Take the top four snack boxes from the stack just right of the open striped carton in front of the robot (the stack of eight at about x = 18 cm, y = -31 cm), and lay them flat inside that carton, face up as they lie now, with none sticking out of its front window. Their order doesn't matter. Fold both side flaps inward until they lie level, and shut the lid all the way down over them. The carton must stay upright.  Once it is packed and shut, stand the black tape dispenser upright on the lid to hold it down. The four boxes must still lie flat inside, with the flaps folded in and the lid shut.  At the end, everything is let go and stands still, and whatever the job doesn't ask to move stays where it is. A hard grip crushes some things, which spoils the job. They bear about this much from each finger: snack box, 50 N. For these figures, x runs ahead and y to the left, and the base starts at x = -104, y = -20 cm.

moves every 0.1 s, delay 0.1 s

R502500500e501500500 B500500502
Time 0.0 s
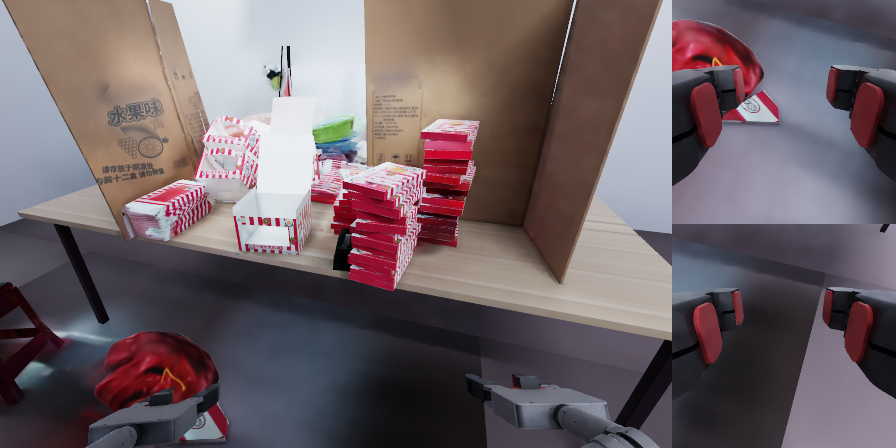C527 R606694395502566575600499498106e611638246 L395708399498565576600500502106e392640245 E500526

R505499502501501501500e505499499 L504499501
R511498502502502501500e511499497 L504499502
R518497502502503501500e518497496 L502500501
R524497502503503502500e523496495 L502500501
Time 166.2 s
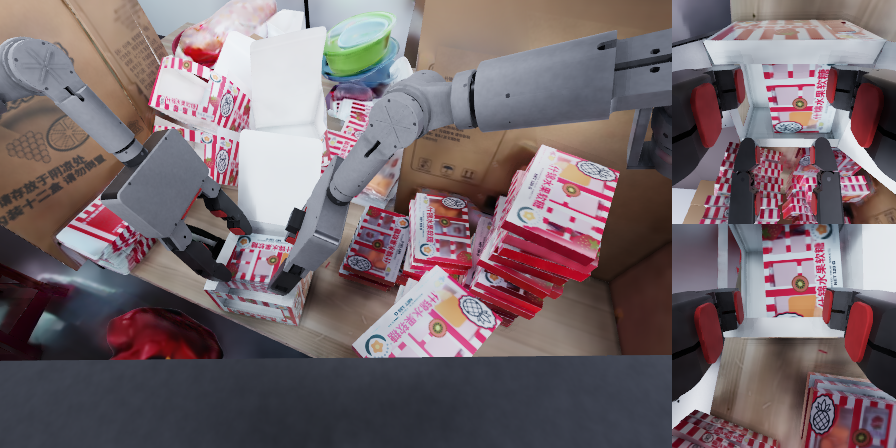C555 R470661336458590508521501598106e577534308 L437662344531595493526499596106e360560300 E500554

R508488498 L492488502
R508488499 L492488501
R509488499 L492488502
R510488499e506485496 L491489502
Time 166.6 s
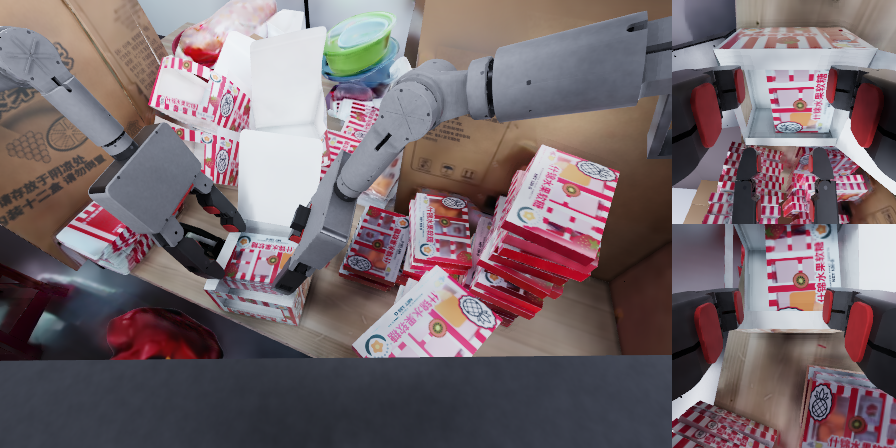C555 R473658335458590508521501598106e580531308 L434659344530595493526499596106e359559299 E500554

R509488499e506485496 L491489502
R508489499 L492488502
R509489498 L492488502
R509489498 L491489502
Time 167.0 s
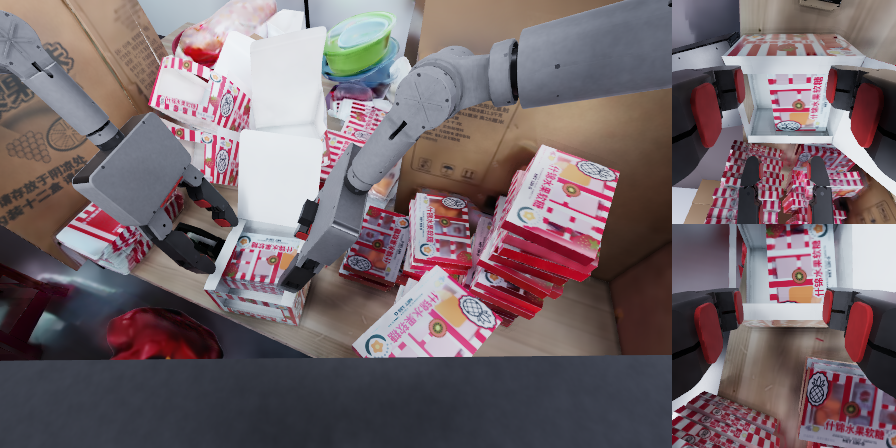C555 R477653334458590508521501598106e584525307 L430654345530595493526499596106e357556299 E500554

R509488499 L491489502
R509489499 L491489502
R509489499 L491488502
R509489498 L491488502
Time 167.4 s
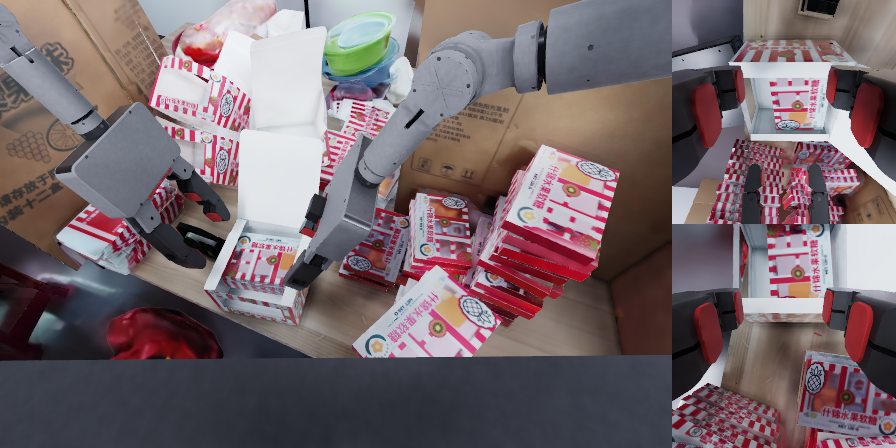C555 R481648334458590508521501598106e588522306 L426649346530595493526499596106e356554298 E500554

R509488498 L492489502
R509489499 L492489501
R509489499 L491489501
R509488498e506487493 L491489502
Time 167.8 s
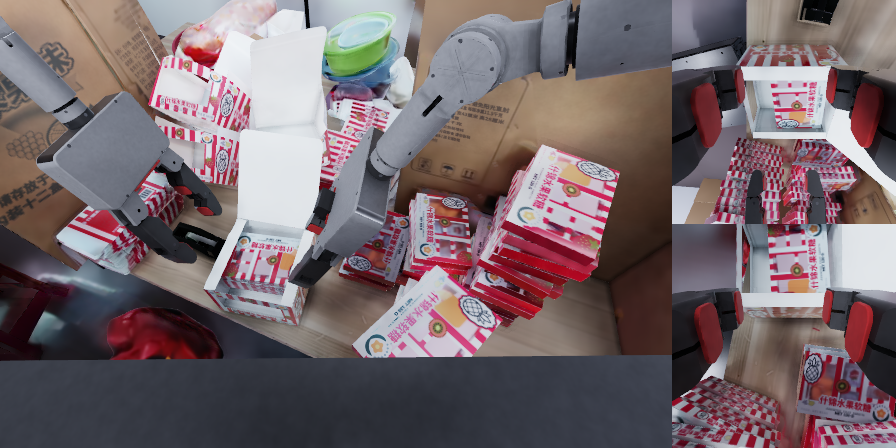C555 R484644333458590508521501598106e592518305 L423645347530595493526499596106e356552298 E500554

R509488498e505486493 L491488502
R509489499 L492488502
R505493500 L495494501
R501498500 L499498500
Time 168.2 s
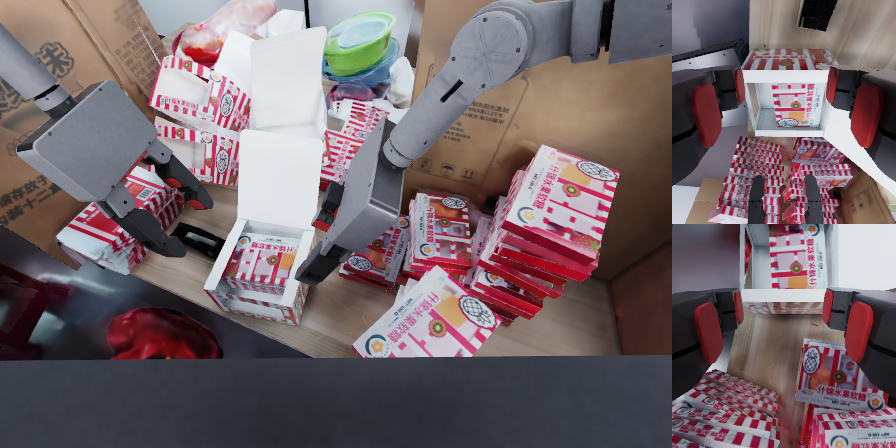C555 R488640333458590508522501598106e595514303 L419640348530595493526499596106e355550297 E500554

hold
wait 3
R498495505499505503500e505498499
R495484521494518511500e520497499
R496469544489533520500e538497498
